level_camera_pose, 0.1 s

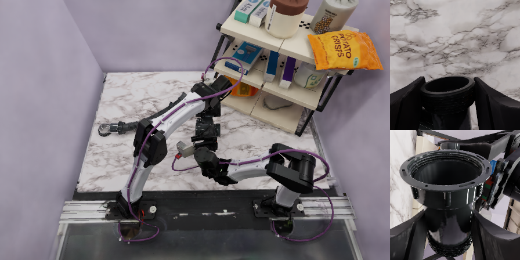R 61 780 444, -12 16 98, -7 -99 15, 48. L 50 795 539, -1 86 52, 100 0 2, 54. Camera 940, 0 87 50, 100 0 0
R515695361488516598493401515048 L513699385499586552600500502054

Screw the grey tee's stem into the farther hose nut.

R515695361488516598493401515004 L513699385499586552600500502018
